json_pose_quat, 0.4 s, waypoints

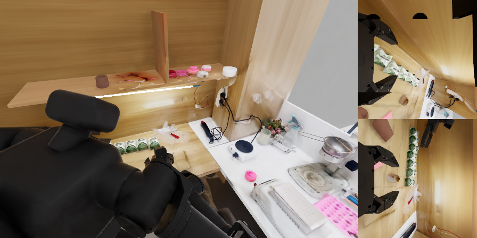R 370 -10 102, 64 65 -41, 72 -70 0, 89. L 372 333 117, 77 -24 -59, -27 -96 3, 108. Camera -157 -373 799, 74 33 -58, 41 -91 0
{"right": {"position": [0.370, -0.010, 0.102], "rotation": [0.211, -0.773, -0.326, -0.502], "gripper": 0.089}, "left": {"position": [0.372, 0.333, 0.117], "rotation": [0.075, 0.884, -0.115, 0.448], "gripper": 0.108}}

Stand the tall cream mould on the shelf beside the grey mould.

{"right": {"position": [0.363, -0.017, 0.088], "rotation": [0.215, -0.766, -0.323, -0.512], "gripper": 0.090}}
